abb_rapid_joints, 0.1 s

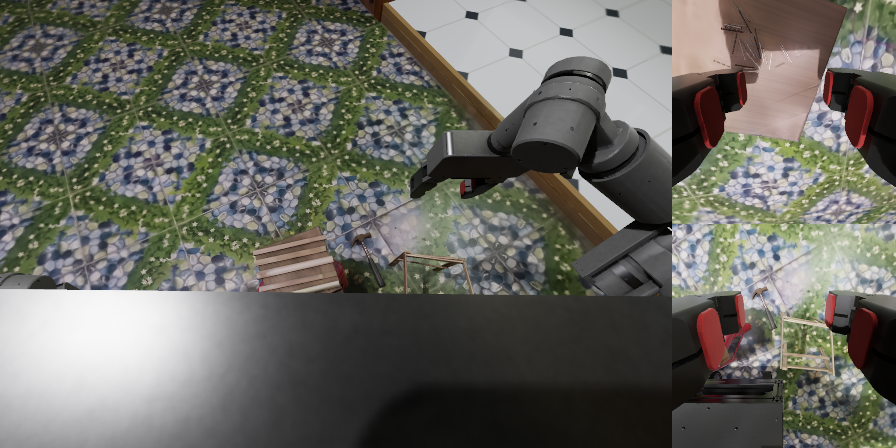R joints 146 -82 32 96 40 -109 -116, 560 -263 302, 28 0 -96, 0 -100 0, 106. L joints -68 -61 95 -81 -29 65 66, 220 650 -56, -13 2 -99, -93 -35 11, 106. Torso joints 435. Base. Camera 137 -2 984, 43 0 -90, 1 -100 1
T_ROB_R: MoveAbsJ [146.5,-81.9,32.4,96.3,39.8,-109.4,-116.3], vmax, fine, tool0;
T_ROB_R: g_MoveTo 106.0;
T_ROB_L: MoveAbsJ [-68.3,-60.6,95.0,-81.0,-28.6,65.0,66.3], vmax, fine, tool0;
T_ROB_L: g_MoveTo 105.8;
Set_torso [435.4];
Set_base [0.0,0.0,0.0];

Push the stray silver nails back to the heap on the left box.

T_ROB_R: g_MoveTo 105.8;
T_ROB_L: MoveAbsJ [-68.2,-60.2,94.6,-74.7,-29.6,60.3,69.5], vmax, fine, tool0;
T_ROB_L: g_MoveTo 105.3;
